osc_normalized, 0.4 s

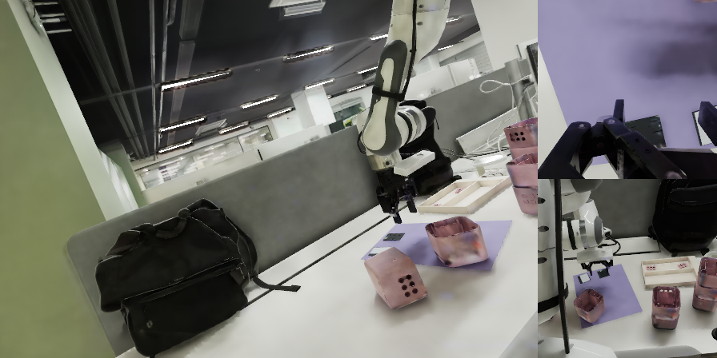R 563 28 85, 0 -2 -100, -13 99 -2, 66. Camera -83 600 399, 95 -30 -7, -31 -88 -36

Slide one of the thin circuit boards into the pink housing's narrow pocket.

[0.187, -0.028, -0.080, 0.007, -0.007, 0.202, -0.58]
